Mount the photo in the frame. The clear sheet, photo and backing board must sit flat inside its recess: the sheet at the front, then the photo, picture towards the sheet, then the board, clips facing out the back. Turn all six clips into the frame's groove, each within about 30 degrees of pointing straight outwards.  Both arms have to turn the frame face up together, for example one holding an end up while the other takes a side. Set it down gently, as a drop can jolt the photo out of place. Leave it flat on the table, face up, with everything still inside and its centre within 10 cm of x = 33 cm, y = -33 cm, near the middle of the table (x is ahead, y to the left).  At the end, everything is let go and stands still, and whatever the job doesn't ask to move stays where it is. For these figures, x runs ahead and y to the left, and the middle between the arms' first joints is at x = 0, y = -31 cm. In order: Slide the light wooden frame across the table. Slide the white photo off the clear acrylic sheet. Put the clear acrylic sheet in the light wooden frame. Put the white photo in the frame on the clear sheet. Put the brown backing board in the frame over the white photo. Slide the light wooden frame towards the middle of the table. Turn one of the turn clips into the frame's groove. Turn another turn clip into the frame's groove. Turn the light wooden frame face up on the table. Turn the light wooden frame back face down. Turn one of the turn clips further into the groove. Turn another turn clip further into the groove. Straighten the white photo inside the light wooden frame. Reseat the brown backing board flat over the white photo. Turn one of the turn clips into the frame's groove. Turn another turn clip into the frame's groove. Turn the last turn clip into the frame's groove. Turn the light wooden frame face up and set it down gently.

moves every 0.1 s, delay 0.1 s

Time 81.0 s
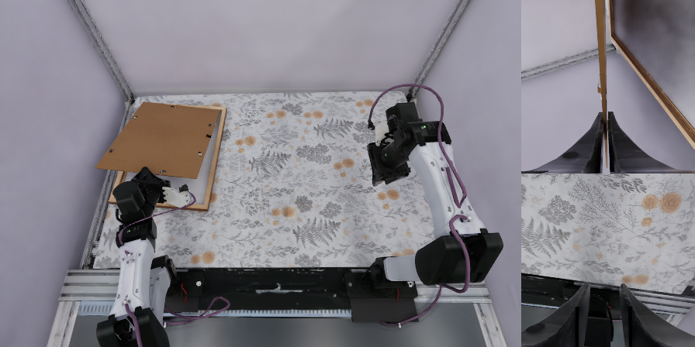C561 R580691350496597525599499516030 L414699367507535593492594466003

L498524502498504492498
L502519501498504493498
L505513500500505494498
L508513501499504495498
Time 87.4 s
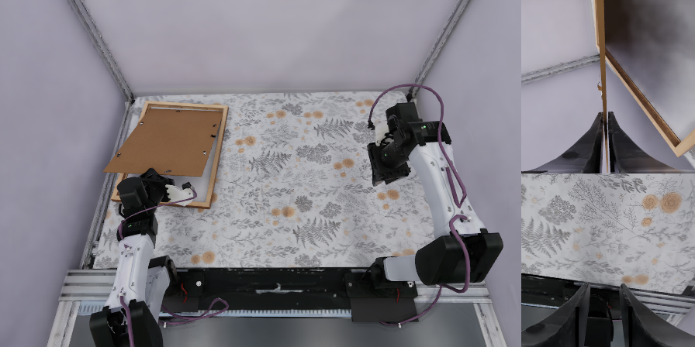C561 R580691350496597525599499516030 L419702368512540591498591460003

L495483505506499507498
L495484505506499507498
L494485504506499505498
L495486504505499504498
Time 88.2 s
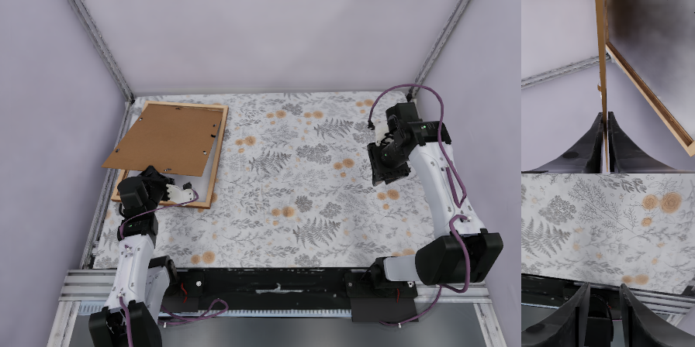C561 R580691350496597525599499516030 L419700369511538592492592463003

L498493502
L498493502
L498493502
L498494501
L499495501
L500495501
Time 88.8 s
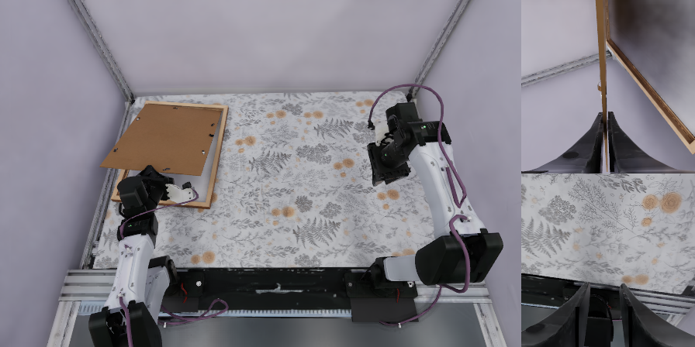C561 R580691350496597525599499516030 L418699369509538592491593463003

L500495501
L501496501
L501496501
L502496501
L502496501
L502496501
L502496501
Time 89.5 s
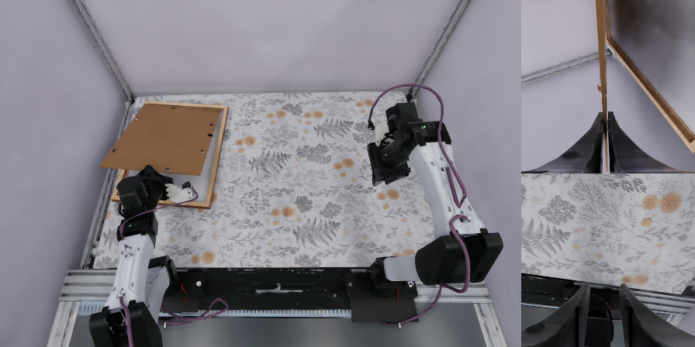C561 R580691350496597525599499516030 L418699369509537592491593463003

L502497501
L501498501
L502499501
hold
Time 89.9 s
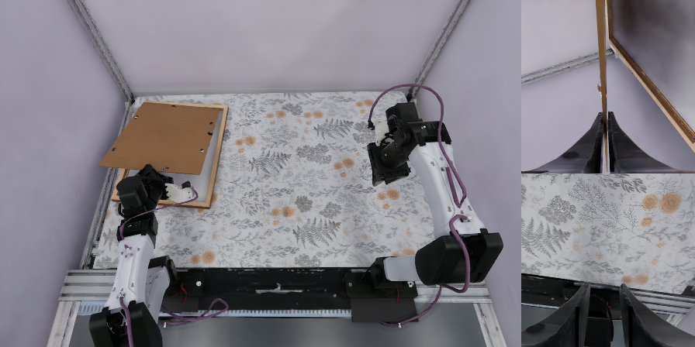C561 R580691350496597525599499516030 L418698369509536593491593465003

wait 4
L501504501
L500507501499501499498
L500508501
L500509501499502498498
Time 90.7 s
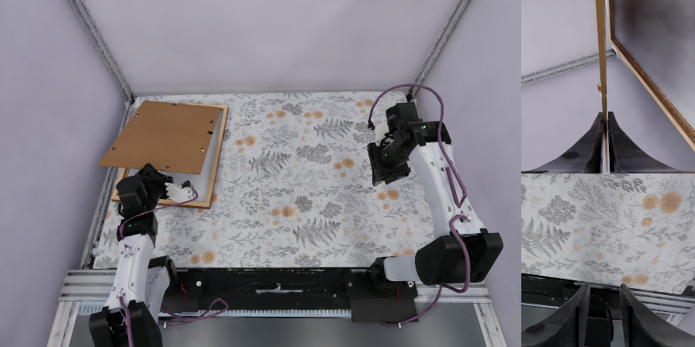C561 R580691350496597525599499516030 L418698370510535593491593466003

L500509500
L499510499
L499510499
L499511498
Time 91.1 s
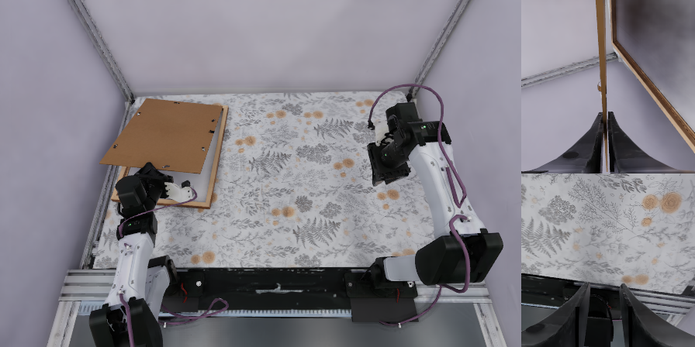C561 R580691350496597525599499516030 L418697371512534593491594467003

L499512498497500499498
L499512497497500499498
L499511497
L500510497
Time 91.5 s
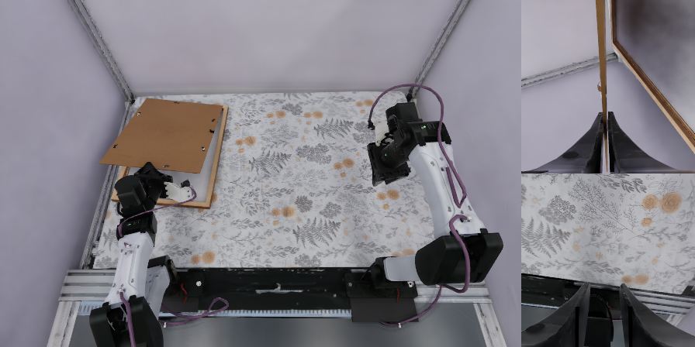C561 R580691350496597525599499516030 L418698371512534593492594466003

L501509498
L501506499
L501503499
hold
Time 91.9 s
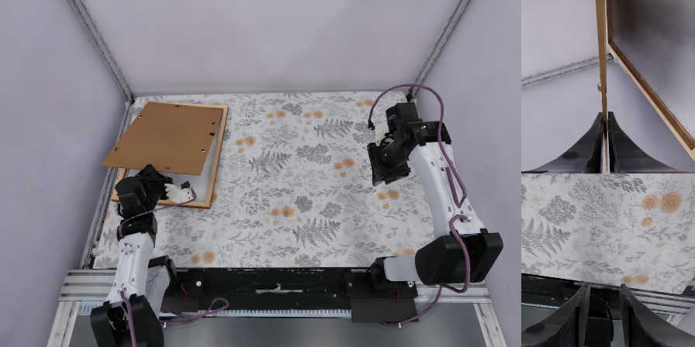C561 R580691350496597525599499516030 L418700370512536593493593465003

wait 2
L499503500500500499498
L498505500500500498498
L497507500500500497498
L495507501500500496498
L497504502
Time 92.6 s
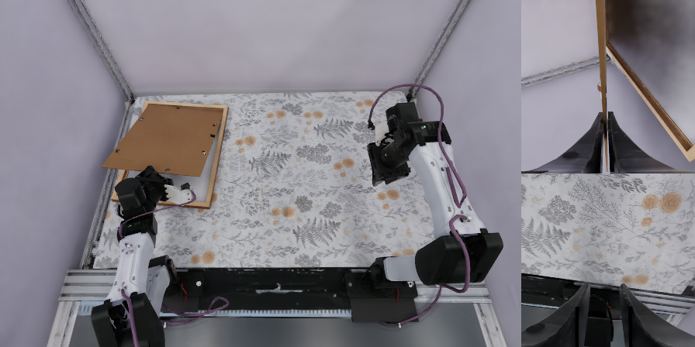C561 R580691350496597525599499516030 L417702370513536592494593464003

L498502502
L499504502
L498506503
L499506503
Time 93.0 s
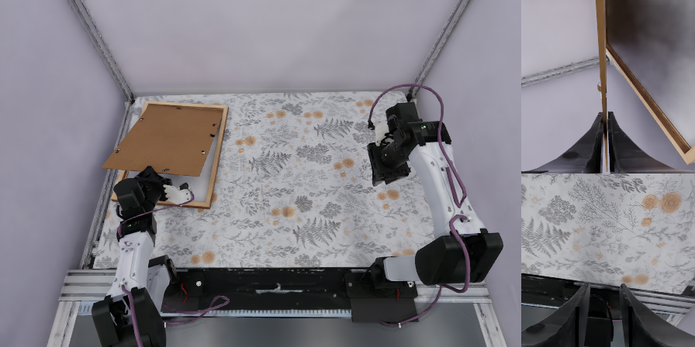C561 R580691350496597525599499516030 L417703370514536592495593465003

L499504502
L499503503
L499503505
L499503505
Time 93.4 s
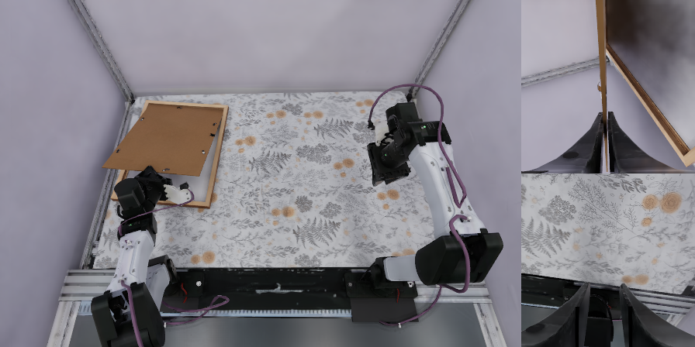C561 R580691350496597525599499516030 L417703371514535593496594465003

L500502503
hold
hold
hold
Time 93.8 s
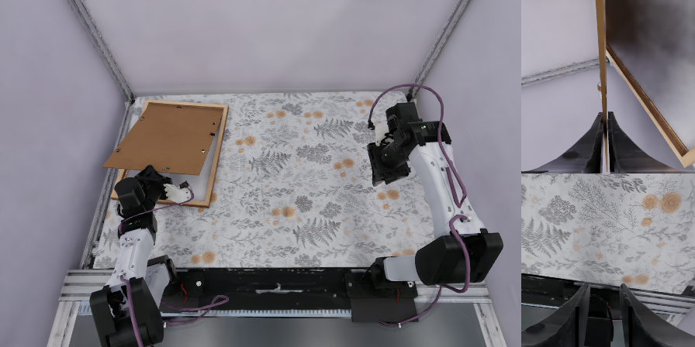C561 R580691350496597525599499516030 L417704372514535593496594465003

L497513500497497500514
L494525499495495500507
L494537496491495501515
L496550490485496500505
L497550489482496501518
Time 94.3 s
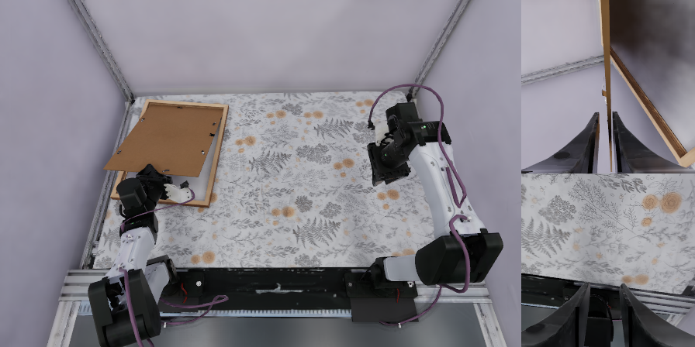C561 R580691350496597525599499516030 L416709372512537592496593463017

L497546490480497502513
L498545492476498503524
L498545492472498503515
L498541495467499504522
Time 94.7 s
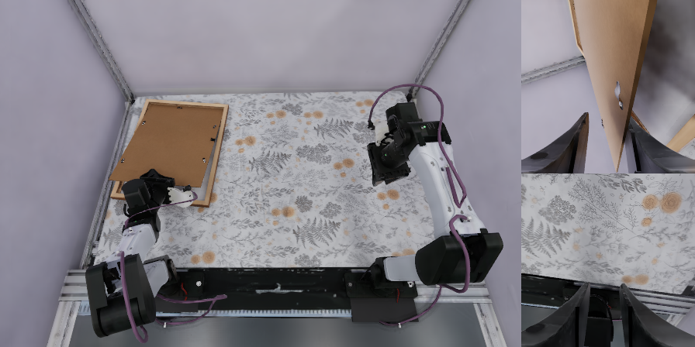C561 R580691350496597525599499516030 L415719372510550586496587450044

L498537496465499504512
L498532493466499504514
L498529487467498504506
L499528481468498504509
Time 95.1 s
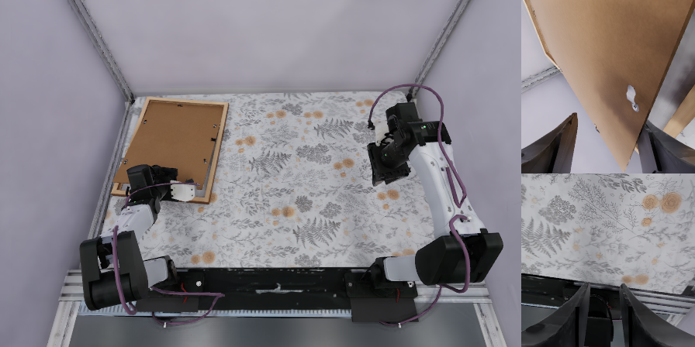C561 R580691350496597525599499516030 L415724376508570571493572431061

L499527479468499504506
L499526477464499504510
L498526475461499504507
L498521472462499504507
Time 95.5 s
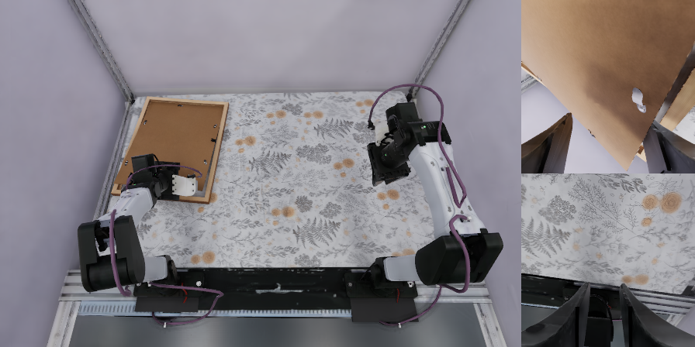C561 R580691350496597525599499516030 L415727377506582557492557418071

L498518468465499504500
L498513459471500503500
L498511453477500503500
L505489454480493500500
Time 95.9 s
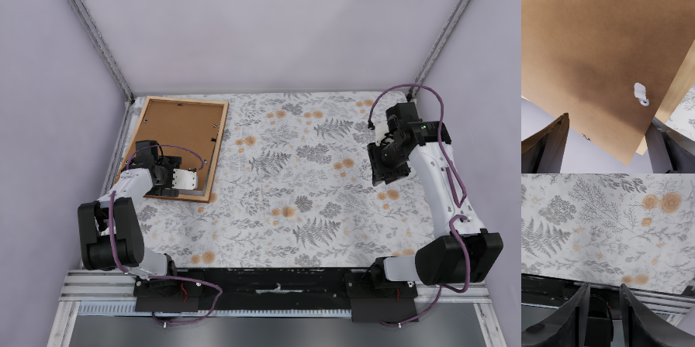C561 R580691350496597525599499516030 L415728375504591542492542410074

L512465459482486499500
L530467471480466494486
L545482479477448490486
L553509477471433486479
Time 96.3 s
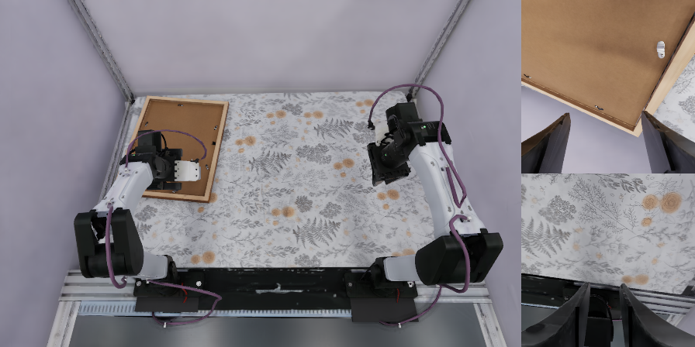C561 R580691350496597525599499516030 L424713379503590544509543410061

L551526472466424485489
L547523471466418486482
L548513475468414488489
L552511478469414489482
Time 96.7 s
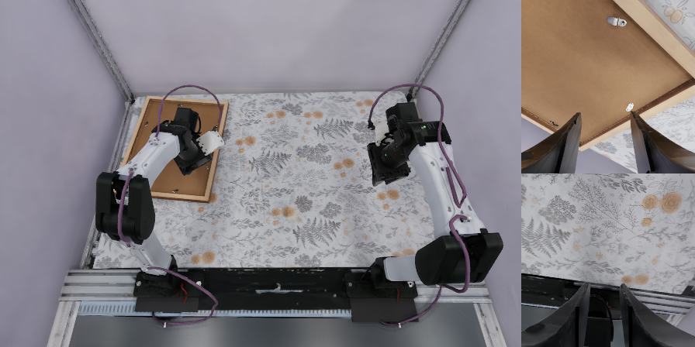C561 R580691350496597525599499516030 L441719384502596527565519427041

L555513477468415489489
L538526469471434493492
L521536462474454497500
L504528458477472501500
